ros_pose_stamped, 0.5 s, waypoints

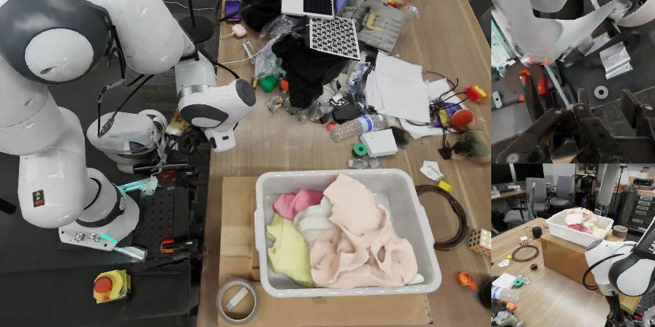R 196 216 150, -53 9 -84, 25 97 -6, 34. Camera 357 -295 1008, 3 46 -89, 100 -4 1
pose: {position: {x: 0.1960, y: 0.2163, z: 0.1504}, orientation: {x: -0.129, y: -0.952, z: -0.007, w: 0.279}}
gripper: {position: 0.0336}

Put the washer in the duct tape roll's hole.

pose: {position: {x: 0.1783, y: 0.2247, z: 0.1051}, orientation: {x: -0.129, y: -0.952, z: -0.012, w: 0.278}}
gripper: {position: 0.0330}
